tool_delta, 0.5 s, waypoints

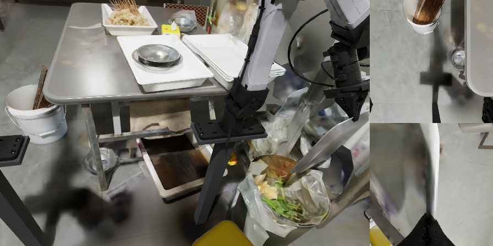R 498 318 463, 36 77 -52, 31 -63 -71, 2. L -537 114 576, -12 89 44, 97 0 25, 94. Camera 427, 8 64 76, 99 -12 0

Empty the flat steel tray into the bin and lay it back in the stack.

R470498487475488496498 L500500500
